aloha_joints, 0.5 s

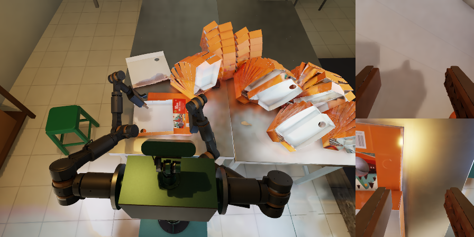R joints 151 -132 72 79 0 -138 -51, 396 -90 166, -1 14 -99, -100 -9 0, 30. L joints -149 -114 73 -66 -8 117 45, 569 201 119, -8 -58 -81, -82 -42 38, 36. Camera -153 -34 1195, 51 2 -86, 4 -100 0
[-2.595, -1.990, 1.269, -1.148, -0.148, 2.038, 0.779, 0.50, 2.641, -2.296, 1.261, 1.373, 0.003, -2.415, -0.895, 0.42]

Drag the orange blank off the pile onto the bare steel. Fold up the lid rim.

[-2.572, -1.934, 0.964, -1.255, -0.096, 2.089, 0.366, 0.51, 2.641, -2.296, 1.261, 1.373, 0.003, -2.415, -0.895, 0.41]
